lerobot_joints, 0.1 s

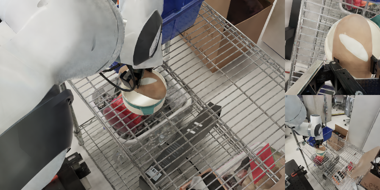R joints -7 40 29 -107 -29 140 108, 594 225 103, 1 1 -100, 93 36 1, 50. Camera 301 -232 892, 29 45 -85, 84 -54 0
{"j1.pos": -7.4, "j2.pos": 40.0, "j3.pos": 29.4, "j4.pos": -107.4, "j5.pos": -29.3, "j6.pos": 139.7, "j7.pos": 107.8, "grip.pos": 56}

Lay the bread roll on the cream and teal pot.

{"j1.pos": -5.6, "j2.pos": 43.4, "j3.pos": 28.3, "j4.pos": -103.7, "j5.pos": -29.8, "j6.pos": 138.8, "j7.pos": 108.8, "grip.pos": 11}
